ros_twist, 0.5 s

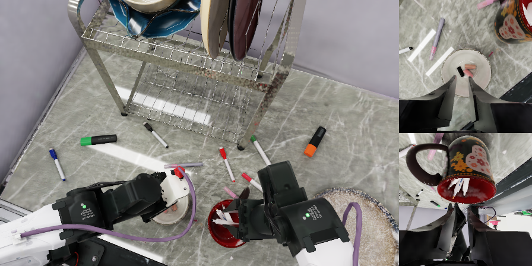R 209 -74 141, -7 27 -96, -94 -33 -2, 28. L 205 97 87, 44 -44 -78, -71 -71 0, 27. Camera 169 -9 760, 32 11 -94, 33 -94 0

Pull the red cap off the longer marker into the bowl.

right_twist: {linear: {x: -0.059, y: -0.005, z: 0.011}, angular: {x: -0.01, y: 0.00, z: -0.02}}
right_gripper: {position: 0.028}
left_twist: {linear: {x: 0.082, y: -0.086, z: 0.024}, angular: {x: -0.16, y: -0.16, z: -0.63}}
left_gripper: {position: 0.027}
